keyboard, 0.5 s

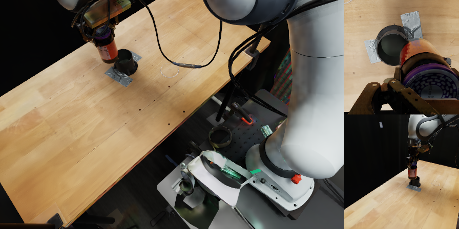R -243 585 595, -1 100 -1, -74 -1 -67, 71. Camera 770, 0 89 45, 100 0 0

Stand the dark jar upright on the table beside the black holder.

> a41 f8 s35 x41
